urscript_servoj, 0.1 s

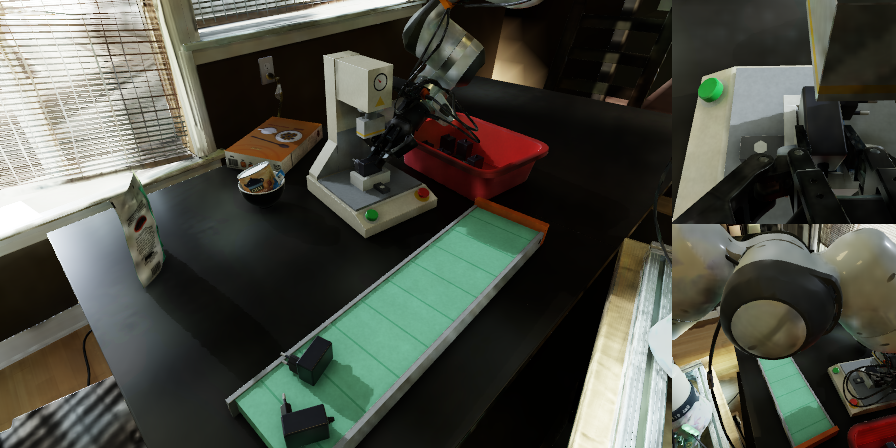R joints -35 54 1 -81 50 110 48, 640 -221 105, 26 72 -65, 94 -34 -1, 28. Camera 191 502 535, 51 -63 -59, -80 -60 -4
servoj([-0.6095, 0.9512, 0.0201, -1.4132, 0.8803, 1.9137, 0.8410])
rq_move(174)

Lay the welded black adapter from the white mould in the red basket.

servoj([-0.6098, 0.9381, 0.0196, -1.4272, 0.8806, 1.9157, 0.8400])
rq_move(254)
